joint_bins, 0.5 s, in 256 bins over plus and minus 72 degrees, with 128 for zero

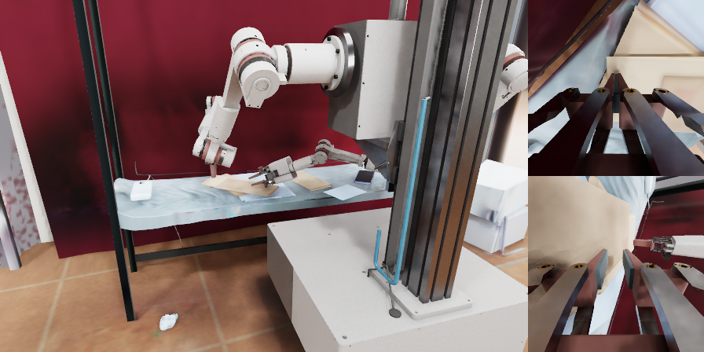R joints 121 -106 -147 -70 -5 40 -64, 441 273 51, 64 62 -44, 32 31 90, 21. L joints -124 -78 112 -80 -23 107 17, 601 418 37, 1 0 -100, -60 -80 0, 0. Camera -807 569 530, 91 -25 -34, -26 -97 0

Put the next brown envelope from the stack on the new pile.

113 129 127 115 104 131 138 76 128 128 128 128 128 128 128 0
